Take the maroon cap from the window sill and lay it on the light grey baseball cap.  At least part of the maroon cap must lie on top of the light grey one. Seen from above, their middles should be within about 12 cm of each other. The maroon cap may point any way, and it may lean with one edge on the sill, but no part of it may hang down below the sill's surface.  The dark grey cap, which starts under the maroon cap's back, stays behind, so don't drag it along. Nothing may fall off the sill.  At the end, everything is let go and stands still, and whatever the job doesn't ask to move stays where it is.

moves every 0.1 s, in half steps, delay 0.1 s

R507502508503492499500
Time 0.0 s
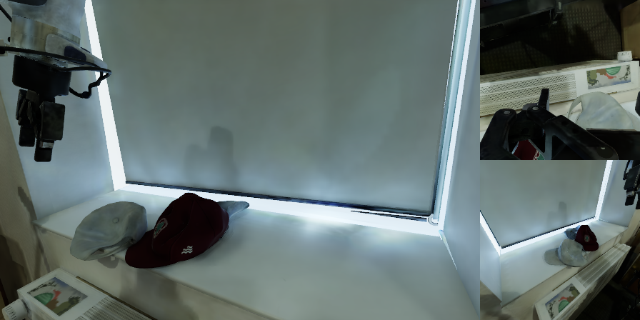C513 R404517354468594494422477559088e383419251

R515504514503484499500
R535512533508460497500
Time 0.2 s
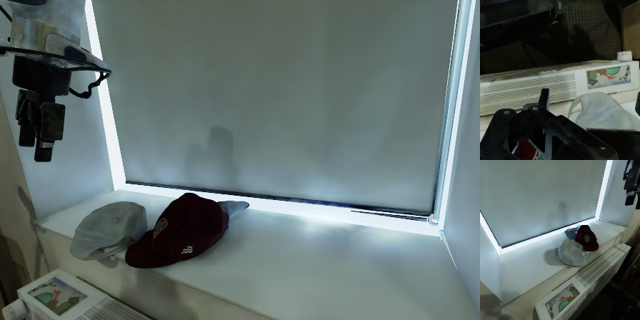C513 R404517354468594493422477558088e383419251

R555518555511442497500
R574524574513424496500
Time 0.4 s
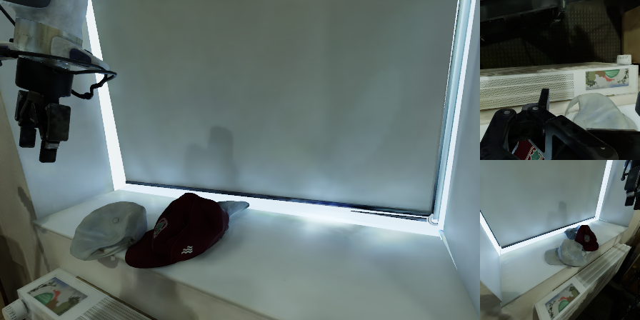C513 R405518355468595493417476550088e384418253

R586528587514414494500
R593534595514408494500
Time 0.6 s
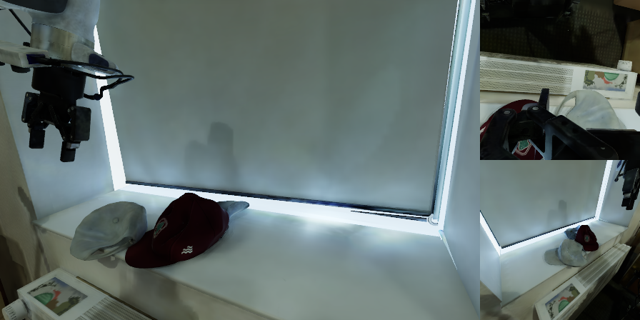C513 R410519359471595491409475533088e386418259

R593536599513404493500
R593536599514404491500
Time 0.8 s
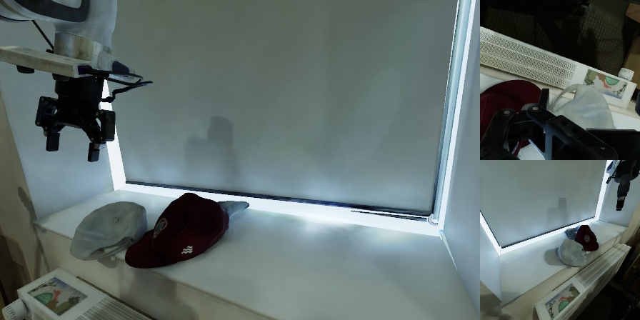C513 R416522365474596489404475510088e389417267

R593536599515402492500
R594536598515402492500
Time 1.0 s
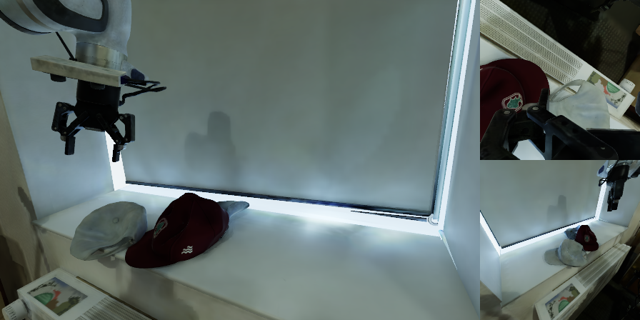C513 R422525371479597487404477486088e391418276

R593536595515402492500
R593538595515402492500
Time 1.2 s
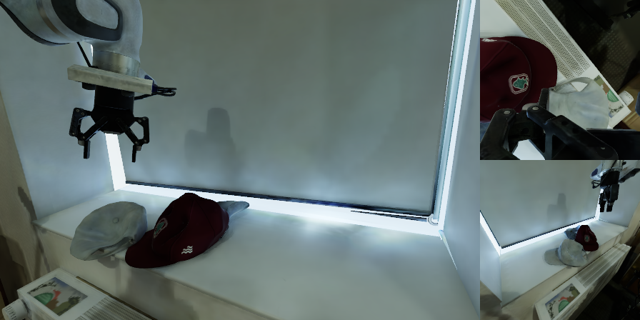C513 R427528377483598487410479462088e393419283

R593540595517402493500
R591542594517402493500
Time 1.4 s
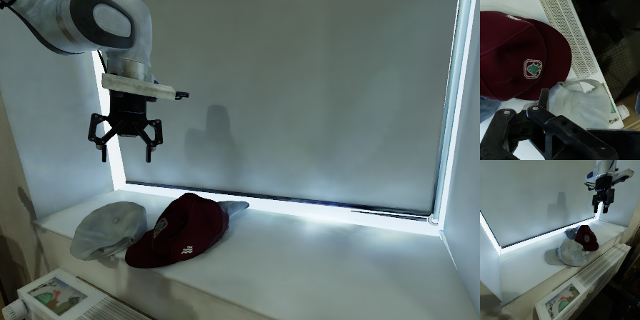C513 R433531383487598488421482441088e395421289

R592546592517402493500
R594550589517404493500
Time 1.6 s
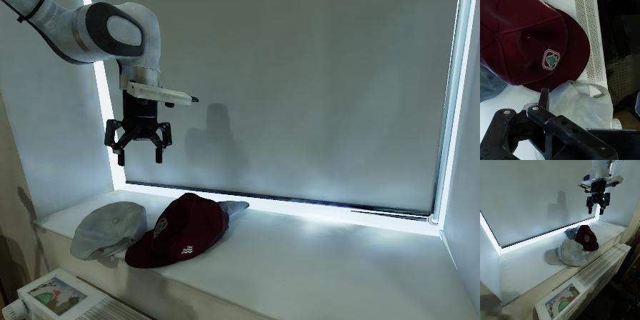C513 R439534389491599490438486423088e396423295

R594552589518404491500
R585552580515412492500
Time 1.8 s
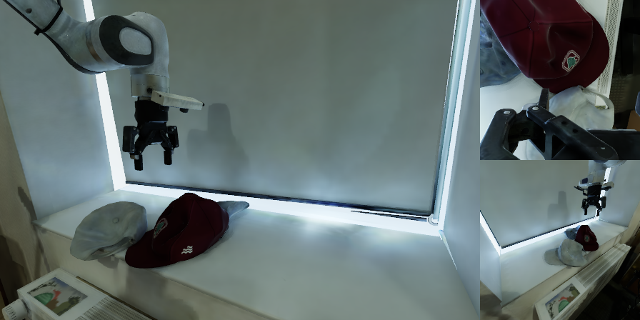C513 R444538395494600493458491410088e398425301

R573548573513420493500
R553536559510438494500
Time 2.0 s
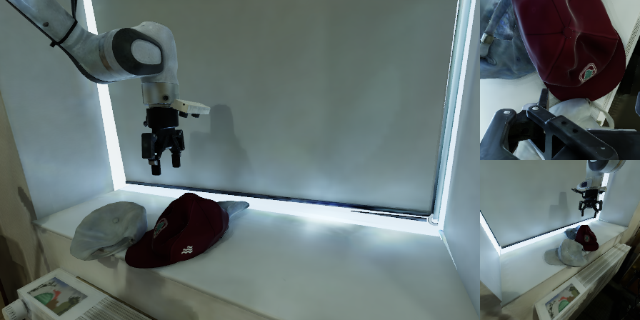C513 R450542400497600496478495403088e400428305

R541526548509454496500
R526512533506472496500
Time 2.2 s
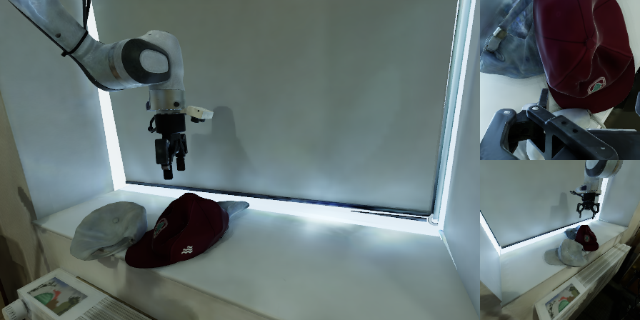C513 R453545403499600497493497400088e402430309

R518502523505484498500
R511494517503490499500
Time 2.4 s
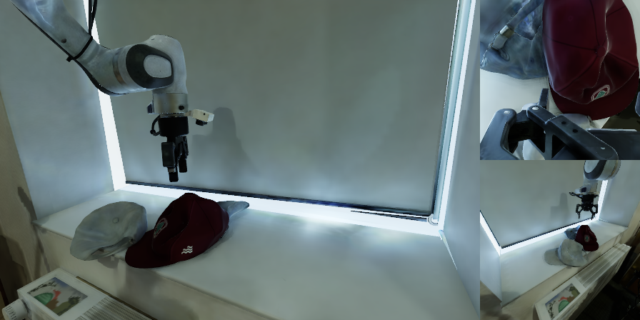C513 R455547405499600498499498400088e403432310

R511492514503494499500
R510494512
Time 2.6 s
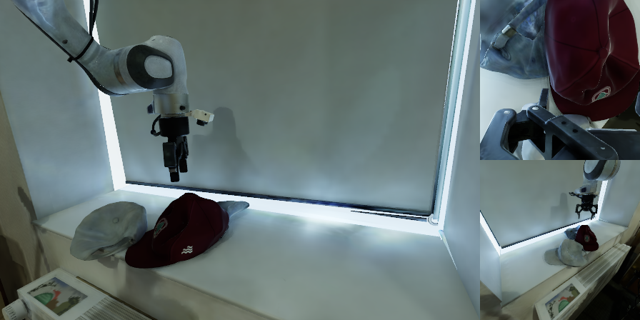C513 R455547405500600498501498400088e403432310

R508496511
R509498509
